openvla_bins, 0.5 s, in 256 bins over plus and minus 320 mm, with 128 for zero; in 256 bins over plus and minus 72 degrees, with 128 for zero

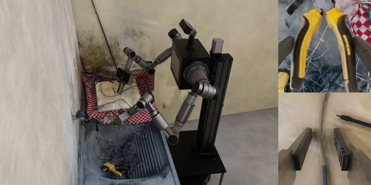R -150 -3 2049, -32 90 29, -63 -43 64, 26. L -133 184 1704, -47 39 79, 68 -40 61, 67. Camera 1202, 0 -83 -56

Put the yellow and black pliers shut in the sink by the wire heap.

131 110 124 128 129 128 73 128 178 146 126 129 124 71
